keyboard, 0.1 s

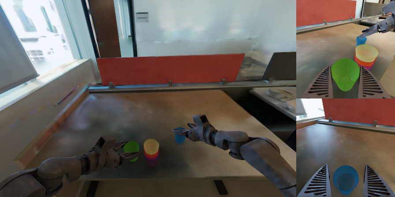R 196 549 541, -35 53 77, 91 0 42, 104. L -99 539 391, 56 53 64, 75 0 -66, 85. Base. Camera 668, -1 52 85, 100 2 0

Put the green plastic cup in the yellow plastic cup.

L> d2 r17 e1 x7
